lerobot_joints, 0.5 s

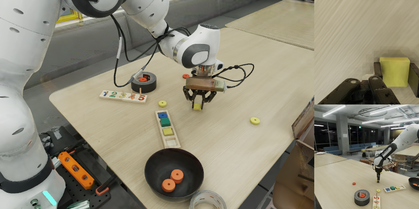R joints -3 33 -5 -104 4 139 -47, 646 -77 17, 0 0 -100, -61 79 0, 31. Camera 3 -516 602, 54 58 -61, 74 -68 0
{"j1.pos": -2.8, "j2.pos": 33.4, "j3.pos": -4.5, "j4.pos": -104.3, "j5.pos": 4.1, "j6.pos": 138.6, "j7.pos": -47.3, "grip.pos": 37}

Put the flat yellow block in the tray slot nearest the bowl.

{"j1.pos": -7.0, "j2.pos": 11.1, "j3.pos": -5.2, "j4.pos": -128.5, "j5.pos": 2.3, "j6.pos": 140.1, "j7.pos": -61.7, "grip.pos": 0}
